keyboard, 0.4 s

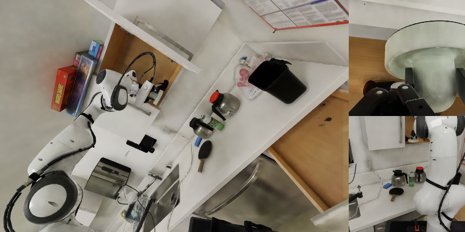R -314 44 826, -14 71 69, -98 0 -20, 46. Camera 599, -40 24 88, 52 86 0

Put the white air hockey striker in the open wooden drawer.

> w1 x40
